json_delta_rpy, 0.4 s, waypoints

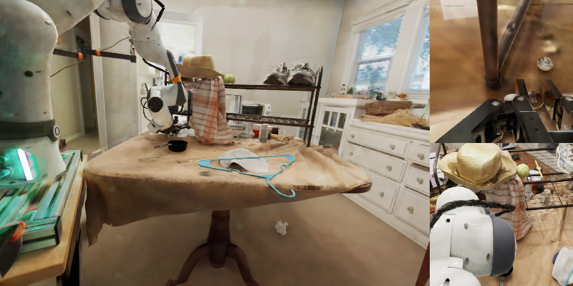R 511 492 16, 42 73 -54, 86 -50 0, 19. Camera 174 -644 256, 48 85 -24, 88 -48 6

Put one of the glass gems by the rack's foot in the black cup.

{"arm": {"position": {"x": -27.5, "y": -101.4, "z": 66.9}, "rotation": {"roll": -3.6, "pitch": 2.4, "yaw": 0.2}, "grip": 0.00}}
